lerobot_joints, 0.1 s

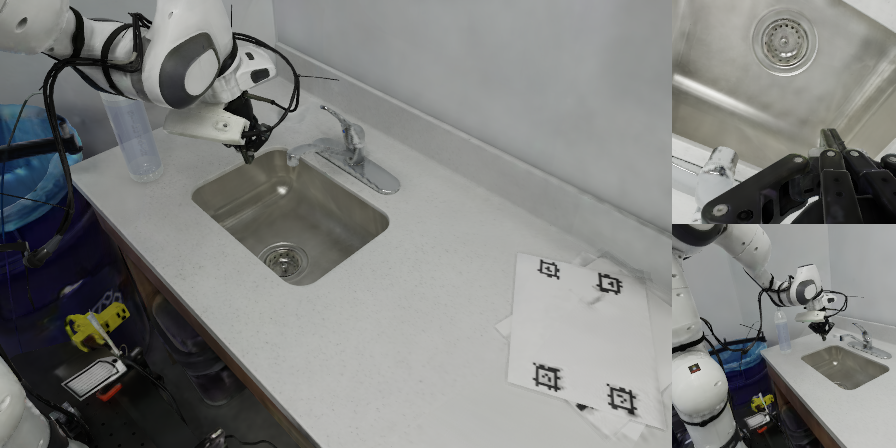R joints 10 -2 6 -133 -1 146 -7, 540 158 134, 22 6 -97, -41 91 -4, 0. Camera 97 -469 690, 53 48 -70, 68 -74 0
{"j1.pos": 10.5, "j2.pos": -1.5, "j3.pos": 6.0, "j4.pos": -133.3, "j5.pos": -1.0, "j6.pos": 146.0, "j7.pos": -6.8, "grip.pos": 0}

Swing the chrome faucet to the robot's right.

{"j1.pos": 9.8, "j2.pos": 5.9, "j3.pos": 5.5, "j4.pos": -124.8, "j5.pos": -2.3, "j6.pos": 145.3, "j7.pos": -9.2, "grip.pos": 1}
